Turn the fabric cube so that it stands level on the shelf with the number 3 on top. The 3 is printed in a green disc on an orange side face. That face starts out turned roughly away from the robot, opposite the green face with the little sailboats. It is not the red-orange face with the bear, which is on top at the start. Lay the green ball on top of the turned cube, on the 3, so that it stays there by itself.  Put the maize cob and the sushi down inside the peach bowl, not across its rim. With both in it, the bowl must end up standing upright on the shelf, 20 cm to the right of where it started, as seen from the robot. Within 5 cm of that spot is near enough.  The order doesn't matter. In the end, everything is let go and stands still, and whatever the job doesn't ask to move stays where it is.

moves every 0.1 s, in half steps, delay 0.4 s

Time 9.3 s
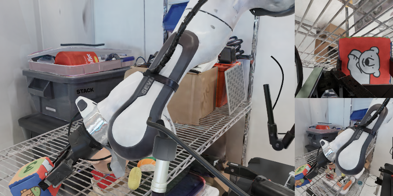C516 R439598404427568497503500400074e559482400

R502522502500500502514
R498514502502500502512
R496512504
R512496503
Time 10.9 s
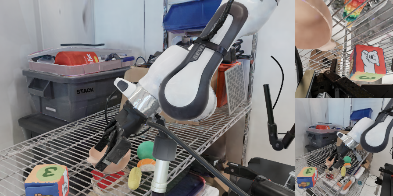C516 R469592418439579492522507403088e585468408

R564500612523450456500
R559498607523452456500
R555496605523452458500
R546496594520458464500
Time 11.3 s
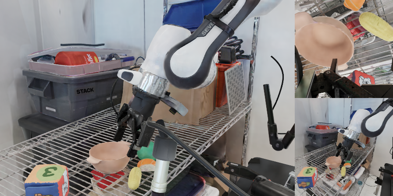C516 R484592431463592489549510413088e594463409

R539498583518464468500
R525498563513474475500
R517498550510480481500
R505498533507488487500
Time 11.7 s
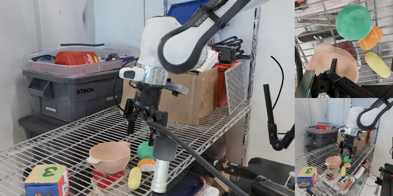C516 R495592446485599493571506429088e594463408

R498498522505494492500e473500493
R495498513503498494500
R495498512
R493494509
